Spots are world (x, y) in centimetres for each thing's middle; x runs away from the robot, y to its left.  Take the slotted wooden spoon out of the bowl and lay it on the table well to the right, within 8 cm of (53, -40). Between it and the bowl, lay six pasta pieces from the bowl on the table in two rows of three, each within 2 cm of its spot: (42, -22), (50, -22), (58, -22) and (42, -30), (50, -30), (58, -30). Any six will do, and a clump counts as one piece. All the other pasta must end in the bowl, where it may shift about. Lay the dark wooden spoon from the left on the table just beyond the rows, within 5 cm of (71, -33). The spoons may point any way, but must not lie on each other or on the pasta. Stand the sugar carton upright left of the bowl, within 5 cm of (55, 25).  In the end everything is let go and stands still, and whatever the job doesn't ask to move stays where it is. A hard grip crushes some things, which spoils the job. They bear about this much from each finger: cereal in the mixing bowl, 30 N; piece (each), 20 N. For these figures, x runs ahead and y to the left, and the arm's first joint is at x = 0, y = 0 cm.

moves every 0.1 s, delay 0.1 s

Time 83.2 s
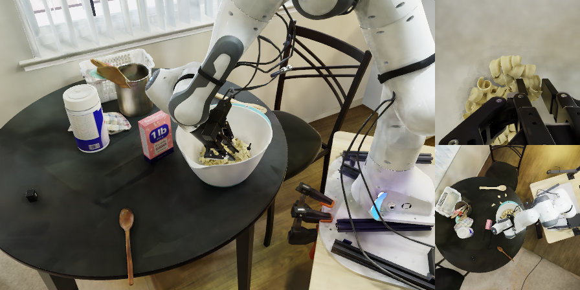C540 R513691466563577504461536415023e550552438

R499498499
hold
hold
hold
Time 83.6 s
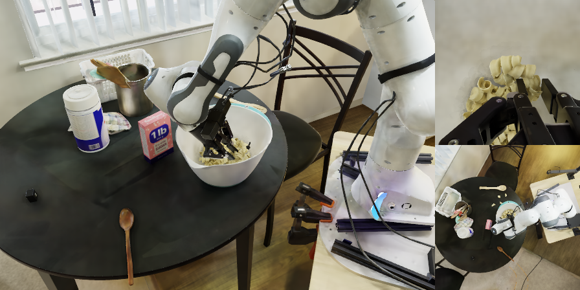C540 R512690465564577504461536415023e550552438

hold
R498489508500501502500
R496478516500503504500
R493459529501505507500
R491444539501506509500
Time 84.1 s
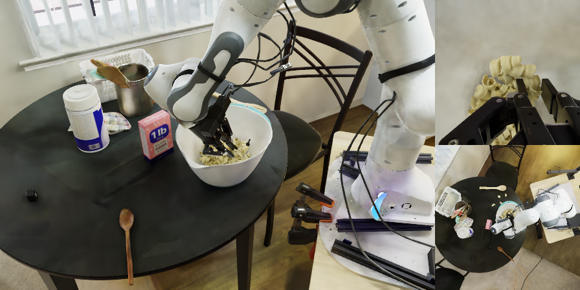C540 R511687468562578504460536416023e552550438

R489435546501508511500
R489431549501508512500
R487439555501509512500
R486448560501509512500
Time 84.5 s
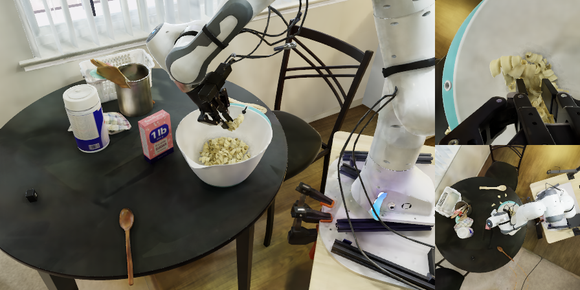C540 R507669482554584502451533419023e561543440

R483466567501509511500
R480481573501509511500
R477501576502509511500
R474517579502509511500
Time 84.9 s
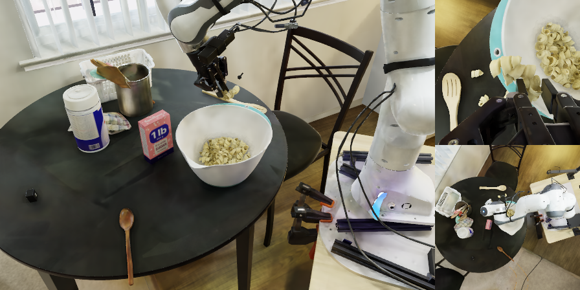C540 R504656499544590499441528424023e566540444

R472540576502509511500
R472557573502508511500
R474572565503508511500
R476580558503508511500
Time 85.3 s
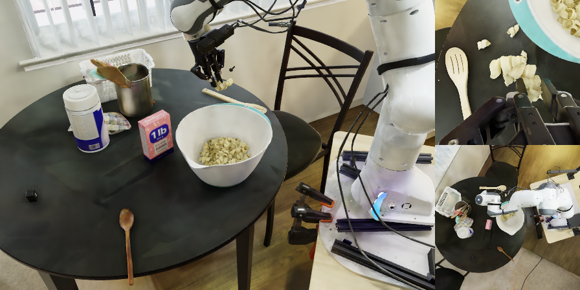C540 R499659519533594497432522430023e562546452

R478581552503508511500
R479579549503507511500
R481570542502506510500
R483562537502506509500
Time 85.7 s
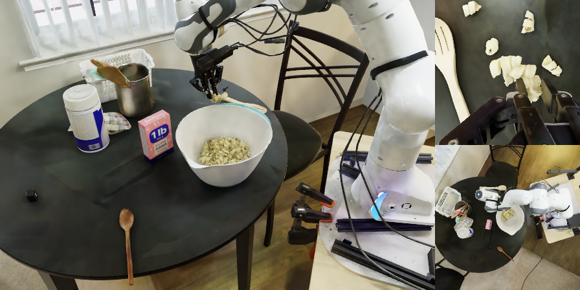C540 R494683535522597497424515437023e553559462

R486550527501504507500
R489542520501503505500
R491536514501501504500
R493533510501501503500
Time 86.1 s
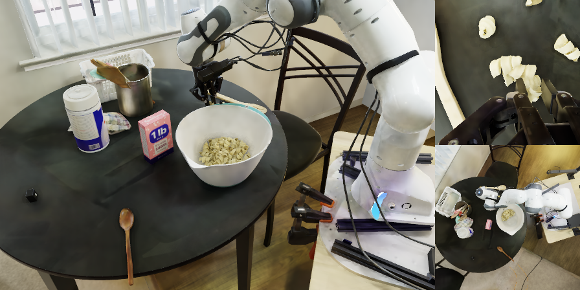C540 R493696542517598497421512441023e550569468

R494525507
R495519506
R495513506
R495510506
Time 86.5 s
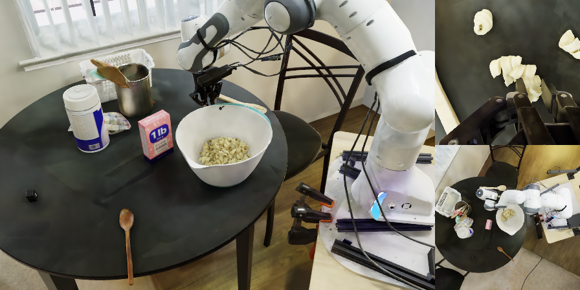C540 R492701543517598497421513441023e549572469

R495510506500501503512
R497510505500501502512
R499508503500500501510
R499505502
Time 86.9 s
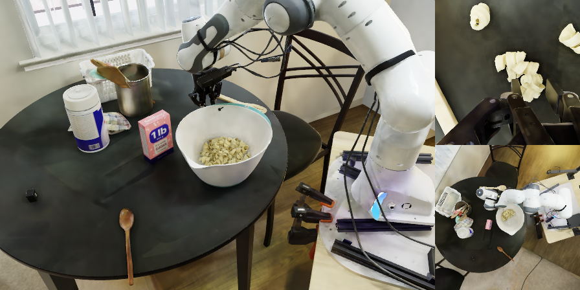C540 R491703544515599497420511441034e549573470

hold
R499499499
R500498499
R501498499
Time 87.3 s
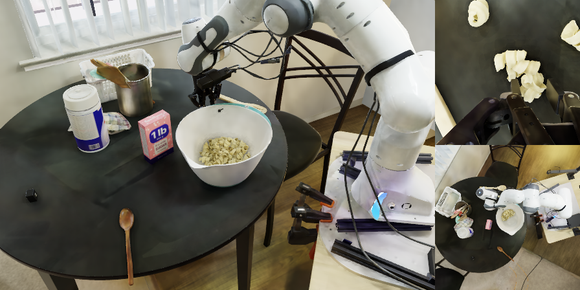C540 R491704544515599498420511441035e549574471

R501498499
R501498499
R501498499
R501498499
R501498499
R501498499
R501498499
R502484495
R502469491
R499448479500502500500
R498433467500503500500
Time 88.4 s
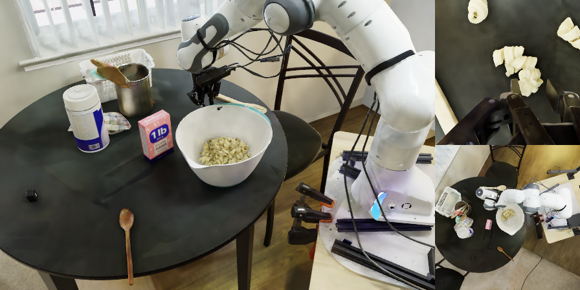C540 R489700544514599498420510441035e549572469

R497423456500505500509
R497419449500507500509
R497423442500508500507
R497429438501509500500
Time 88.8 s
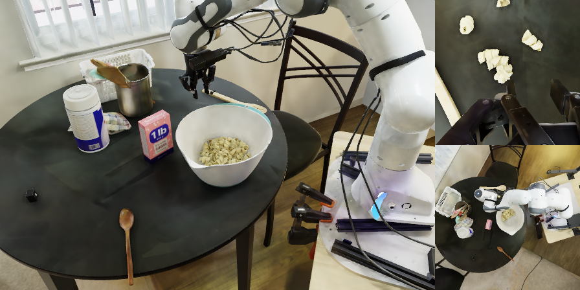C540 R484679535511599497418507443044e554559462

R496442431501509499500
R494453426502509499500
R492469421502508498500
R490481419503508498500
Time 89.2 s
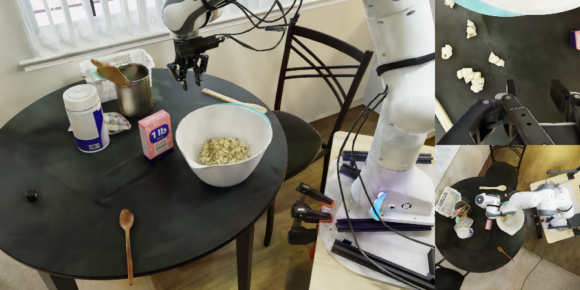C540 R477661515507600496415504448044e560547451

R488492418503508498500
R487498419504508499500
R484500421504508500500
R482501423505508500500
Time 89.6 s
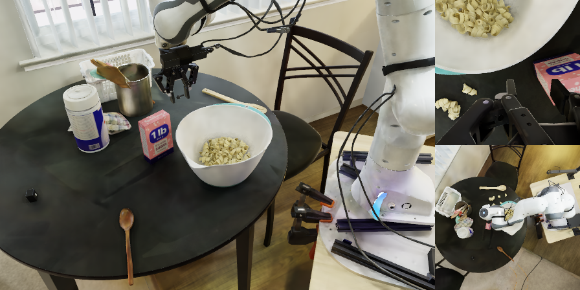C540 R471657492508600495412504453044e563542443

R481500424505508501500
R480500425505508501500
R479503426505508502500
R479506426505508502500
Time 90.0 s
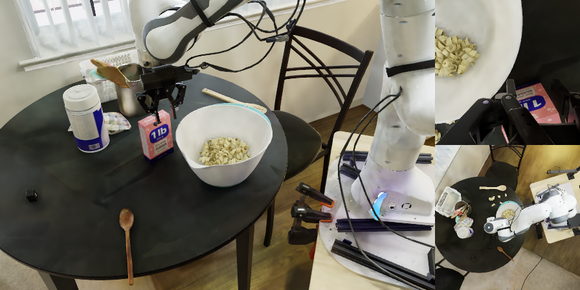C540 R463657466507600495409504458044e563541435

R478513428505508502500
R477519429505508502500
R474528431505508502500
R472535433505508501500
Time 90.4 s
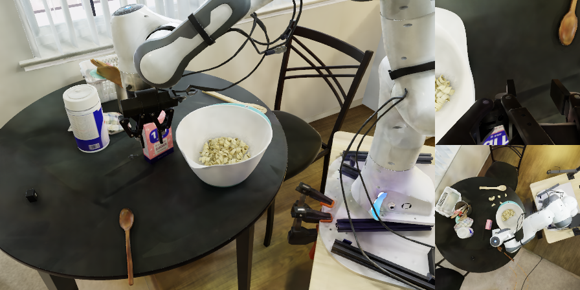C540 R456659437504600496407502464044e561542428

R469541435505508501500
R466545436505508502500
R466545440504507502500
R467544443504507502500
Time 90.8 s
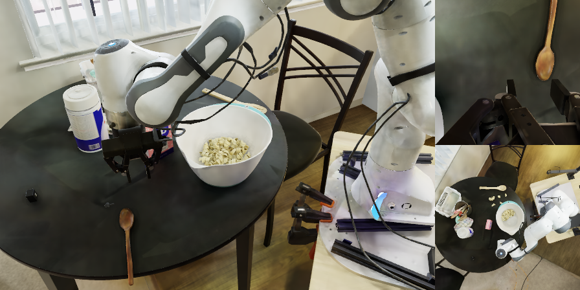C540 R450668417503600496405502469044e555546422

R471539456504506502500
R474535466504506502500
R479532481504505502500
R484531491504504502500
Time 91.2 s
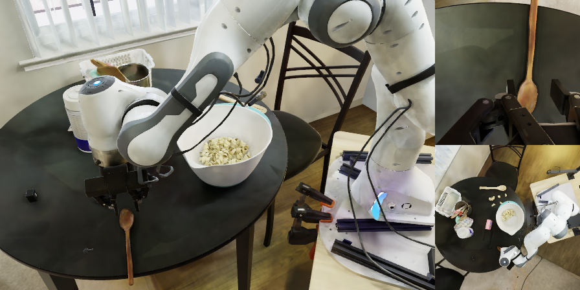C540 R444679400502600497404501473044e547555415

R488523499504503501500
R490515502503502501500
R492508503503502501500
R493505503503502501500
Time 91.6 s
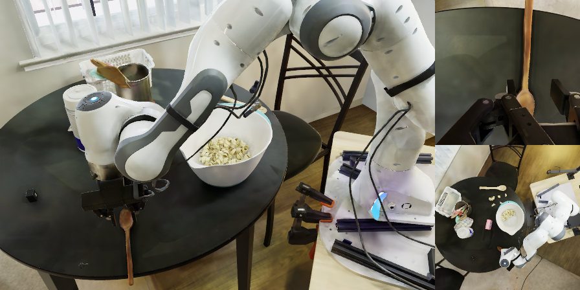C540 R442685397502600497403501475044e544560413

R494504503503502501500
R495505503503502501500
R496505503503501501500
R497504502
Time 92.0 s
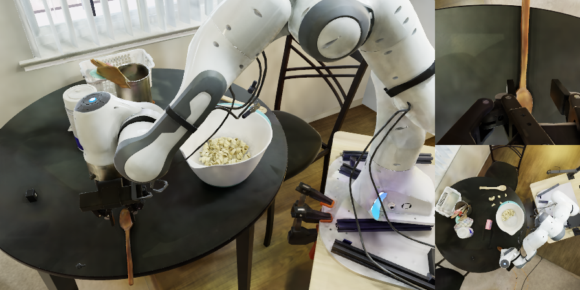C540 R441686398501600499403501475044e543561413

R498503500
hold
hold
hold
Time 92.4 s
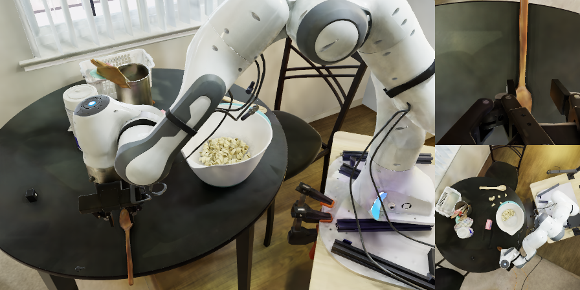C540 R440687398500600500403500476044e543561413

hold
hold
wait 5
R501512501500500500494
R501525501500500500494
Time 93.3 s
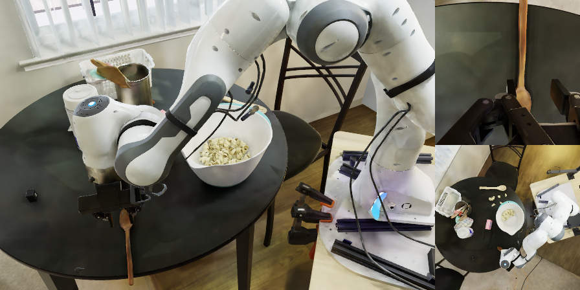C540 R440687398500600500403500476044e543562413

R501538501500500500490
R501546501500499500495
R500544500499499500495
R499537499
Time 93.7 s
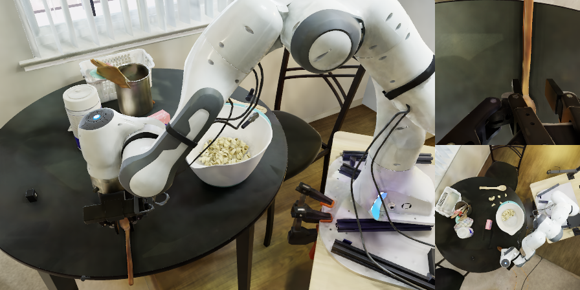C540 R441696398500600501403500476032e540566412

R497530499
R496525498
R495520498
R495517498
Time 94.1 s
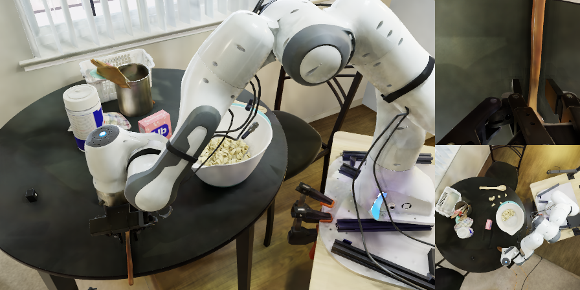C540 R441705398500600501403500475032e537571411

R496511498
R496506498
R497503498498500500468
R497502498498500500468
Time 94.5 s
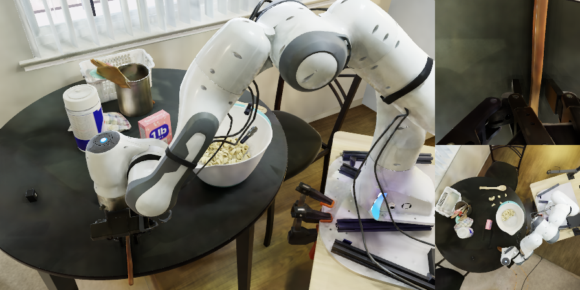C540 R441708398500600502403500475031e536573411

R498502498498500499470
R498502498498500499480
R499502498498500499488
R500502498498500499490
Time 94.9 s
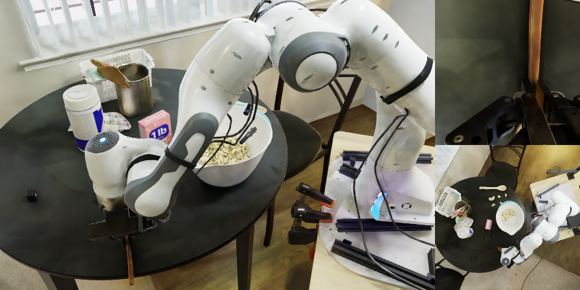C540 R440708398499600502403500475010e536574411

R503492499498500499490
R506481499499499499490
R506462499
R506444499
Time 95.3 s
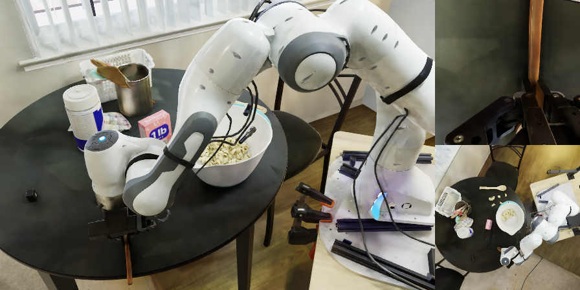C540 R439707398499600501403499476010e536573411

R507432499
R508428500
R511439501
R513452502
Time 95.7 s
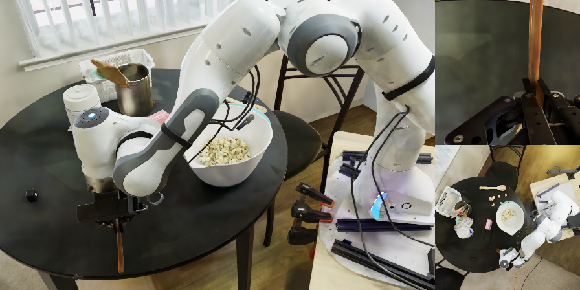C540 R437691397499600500403499476010e540566412

R515471503
R515484504
R515492504
R514495504
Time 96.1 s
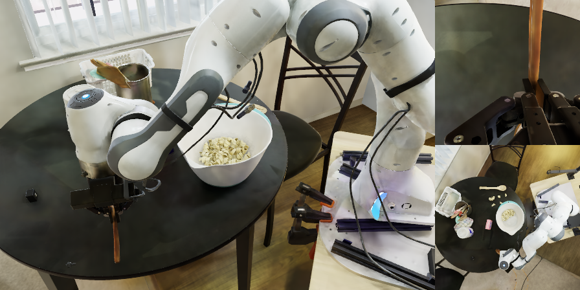C540 R437683397499600499403499476010e543561413

R513494504
R512493504
R511492503
R509493502
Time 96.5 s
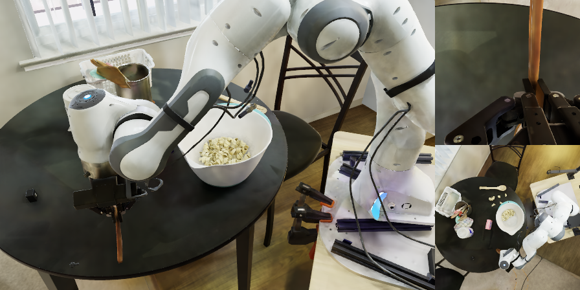C540 R439683397500600499403500475010e543561413

R506495501
R503498501
hold
R498502501
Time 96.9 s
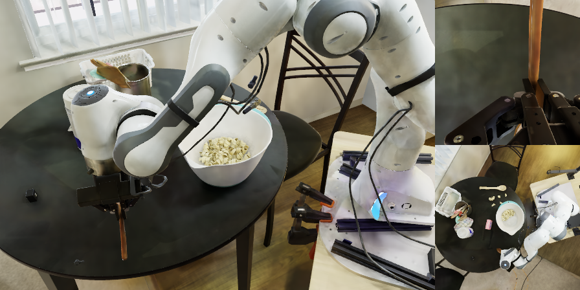C540 R441681398500600500403500475010e545558413

R497502500
R497502500
R497502500
R497502500
R497502500
R497502500
R497502500
R499496512
R501490525
R505479546500501500490
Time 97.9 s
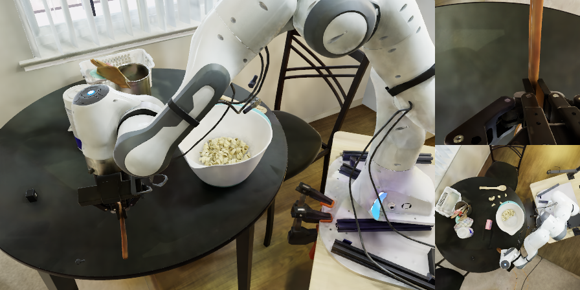C540 R441681399500600501403500475010e545558413

R511468561
R517460571
R523456574
R526457573
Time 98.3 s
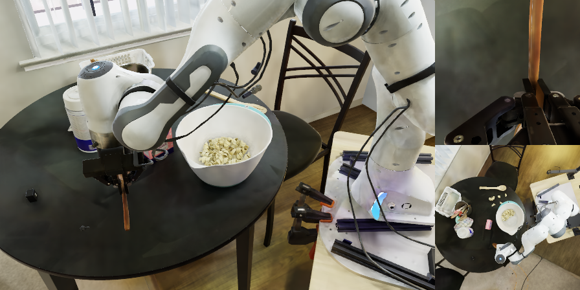C540 R440676414500600502403500475010e547555417

R527459571498501499490
R527465571
R526470571
R525477572497501500490
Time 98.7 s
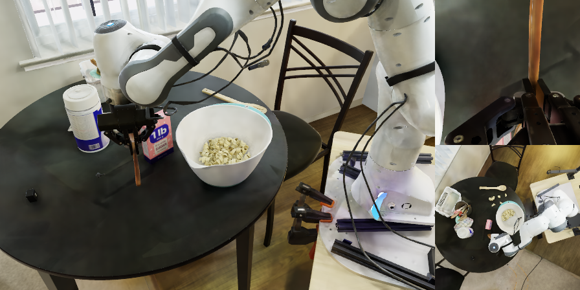C540 R445663442500600503403501476010e553548427

R524482572497501500490
R523488572497501500490
R522491571496501500490
R520494571496501500490
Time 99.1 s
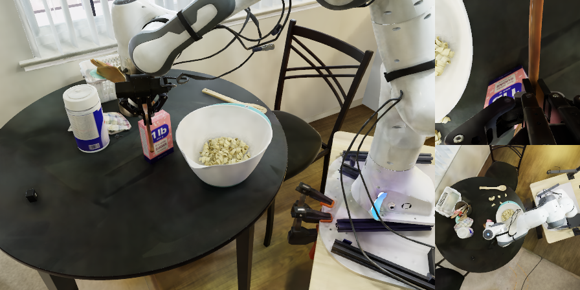C540 R451659467501600503403502477010e556545434

R517495572496501501490
R514496573496501501490
R511498575497501501490
R509500576497501501490
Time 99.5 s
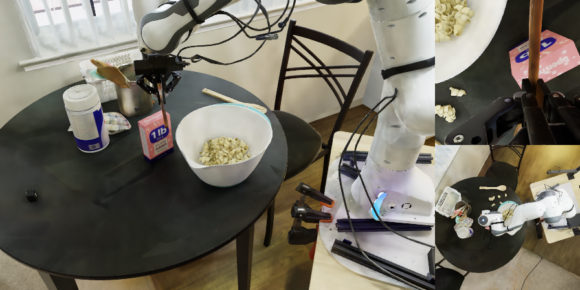C540 R458657491501600503403502478010e557546441

R506502577497501501490
R505503578497501501490
R504503579497501501490
R503510579497501501490
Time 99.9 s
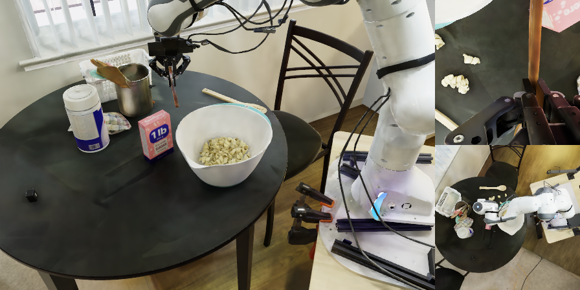C540 R463656516501600502402502478010e556550450

R503516579497501501490
R501531574
R500544570
R497560559498501502490
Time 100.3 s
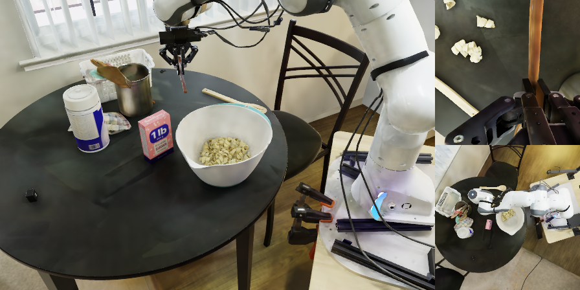C540 R468661539502600501402502479010e552560460

R495571550
R492577540498501502490
R489578536499501503490
R488571532500501504490
